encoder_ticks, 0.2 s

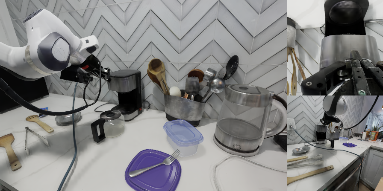R joints 3 -1 1 -122 -16 168 19, 701 67 242, 71 0 -70, 0 100 0, 0. Camera 245 -421 405, 78 51 -36, 53 -85 -3
2085,2040,2065,663,1871,3957,2262,0

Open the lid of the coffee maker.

2086,2078,2067,699,1898,3951,2232,0
